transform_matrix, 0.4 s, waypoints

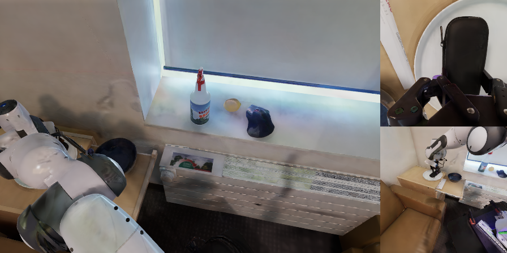R 764 240 61, 10 5 -99, 80 59 11, 52. Camera 9 -3 988, 53 -30 -79, -49 -87 0
matrix: -0.591 0.801 0.095 0.764 0.807 0.589 0.053 0.240 -0.013 0.109 -0.994 0.061; gripper: 0.052

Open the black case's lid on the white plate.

matrix: -0.849 0.527 0.048 0.711 0.529 0.845 0.072 0.277 -0.003 0.086 -0.996 0.078; gripper: 0.012
